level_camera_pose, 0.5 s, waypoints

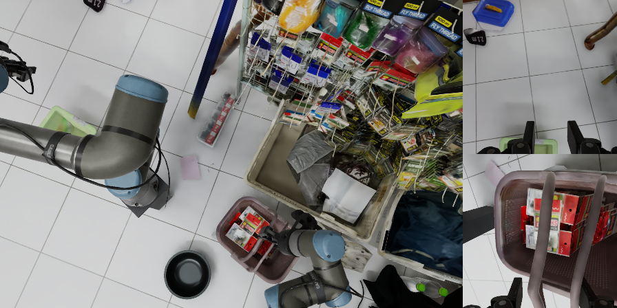R 120 1209 -27, -41 91 3, 77 37 -52, 55. L -633 1031 497, 23 87 43, 89 0 -46, 34. Camera 1748, 0 98 21, 100 0 0
R530802243459591503577537448055 L342758374523587543589500454034

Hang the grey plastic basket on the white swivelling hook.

R526805244465594499579529447042
